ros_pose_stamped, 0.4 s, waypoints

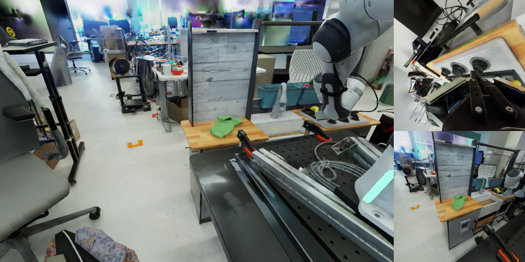R 599 -537 61, 21 -69 -70, 70 60 -39, 0. Camera -139 415 497, 85 -22 -49, -25 -97 0
pose: {position: {x: 0.5988, y: -0.5367, z: 0.0614}, orientation: {x: 0.321, y: 0.864, z: -0.310, w: 0.234}}
gripper: {position: 0.0000}

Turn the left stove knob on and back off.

pose: {position: {x: 0.6006, y: -0.5415, z: 0.0475}, orientation: {x: 0.322, y: 0.863, z: -0.312, w: 0.235}}
gripper: {position: 0.0002}
